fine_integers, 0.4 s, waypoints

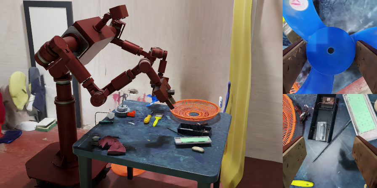R 584 -132 191, 52 19 -83, 11 -98 -16, 50. L 391 181 108, -13 -26 -96, -78 62 -7, 50. Camera 960 -1679 830, -32 88 -34, 94 34 0
58410,-13198,19125,-28392,-893,-8142,4966,39119,18087,10811,12496,-26123,2707,5029

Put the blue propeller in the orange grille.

58410,-13191,19130,-28386,-884,-8165,4996,50616,16013,11891,19922,-22076,4815,3784
